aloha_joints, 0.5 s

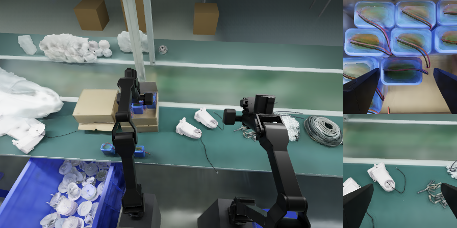R joints 1 69 74 -43 -1 -1, 352 -212 302, 79 2 -61, 4 -100 1, 86. L joints 9 125 121 -65 2 4, 500 290 158, 37 2 -93, 7 -100 0, 69. Camera -123 65 876, 61 3 -79, 6 -100 1
[0.153, 2.174, 2.112, -1.135, 0.032, 0.075, 0.80, 0.016, 1.204, 1.300, -0.755, -0.014, -0.019, 1.00]

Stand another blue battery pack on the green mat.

[0.129, 2.151, 2.035, -1.072, 0.023, 0.049, 0.81, 0.016, 1.204, 1.300, -0.755, -0.014, -0.019, 1.00]
